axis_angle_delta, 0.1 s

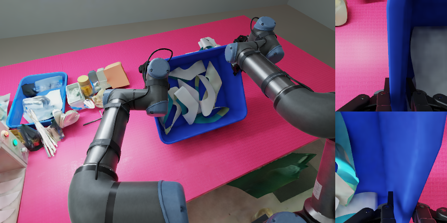R 669 -635 274, 24 -3 -97, -11 -99 1, 23. L 721 -143 271, 51 -5 -86, -11 -99 -1, 23. Camera 48 98 943, 60 -30 -74, -45 -90 0

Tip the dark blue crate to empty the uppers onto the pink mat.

right position: 0.6 -1.0 0.6; rotation: -0.02 -0.95 0.32 3.9; gripper: 0.0
left position: -0.3 -1.0 0.7; rotation: -0.16 -0.94 0.31 4.0; gripper: 0.0
